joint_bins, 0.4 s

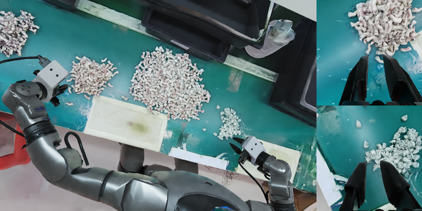R joints 24 -59 -15 -38 10 33 59, 152 -196 63, 24 50 -83, 90 -44 0, 19. L joints 0 70 16 43 -14 9 -74, 184 410 64, 39 -27 -88, -49 -87 4, 20. Camera 162 241 735, 6 -20 -98, 27 -94 20

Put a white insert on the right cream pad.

118 126 145 131 123 126 127 59 117 126 119 139 136 122 132 62
